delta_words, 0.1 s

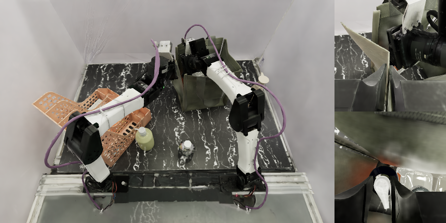R 86 674 655, -30 66 69, 92 0 40, 27. L 19 564 570, 35 18 92, 92 -23 -31, 3. Camera 846, -2 86 51, 100 2 0

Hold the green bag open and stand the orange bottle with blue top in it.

R right 4 down 1 away 3 tipaway 3 ccw 1 tipleft 1 close 27 L close 3
